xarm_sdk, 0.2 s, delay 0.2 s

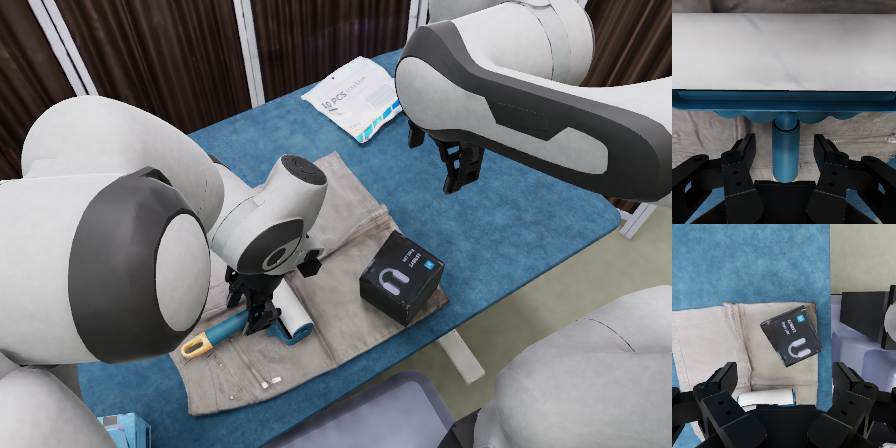R 333 -246 323, 1 1 -100, -100 -1 -1, 85. L 379 62 40, -5 43 -90, -99 -12 -1, 52. Camera -53 94 903, 51 -25 -83, -44 -90 0
right.set_servo_cartesian([332.6, -245.6, 323.2, -179.3, 0.5, -89.6])
right.set_gripper_position(849)
left.set_servo_cartesian([379.1, 62.3, 40.5, -179.6, 25.7, -83.0])
left.set_gripper_position(520)

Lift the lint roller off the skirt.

left.set_servo_cartesian([379.3, 59.7, 30.9, -180.2, 25.2, -83.2])
left.set_gripper_position(99)
